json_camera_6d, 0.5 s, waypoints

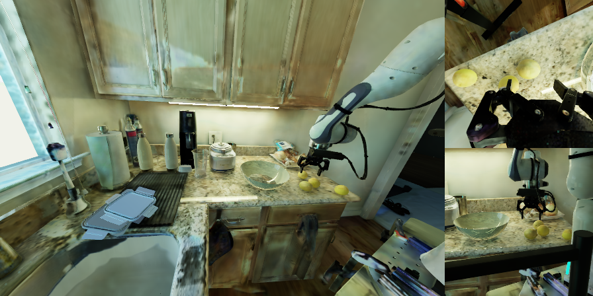R 521 157 744, -5 94 33, -96 -14 25, 88. Camera 473, 5 -94 -33
{"arm": {"position": [0.521, 0.157, 0.744], "rotation": [-0.284, 0.300, -0.911, -0.957, -0.138, 0.254], "gripper": 0.088}}

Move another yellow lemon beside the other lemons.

{"arm": {"position": [0.518, 0.169, 0.745], "rotation": [-0.283, 0.301, -0.911, -0.958, -0.138, 0.252], "gripper": 0.088}}
